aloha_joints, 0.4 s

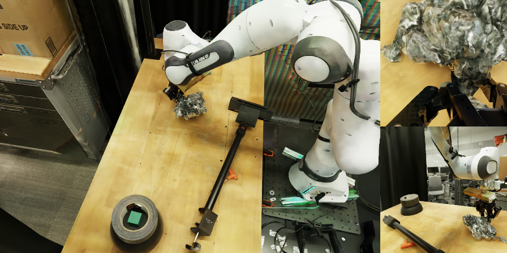R joints 4 20 -21 -115 10 134 7, 578 -171 38, 1 0 -100, 51 86 0, 31. Camera 352 514 852, 14 -56 -82, -97 -24 0
[0.063, 0.341, -0.371, -2.014, 0.178, 2.337, 0.114, 0.37]

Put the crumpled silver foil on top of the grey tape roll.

[0.127, 0.210, -0.364, -1.982, 0.090, 2.182, 0.247, 0.00]
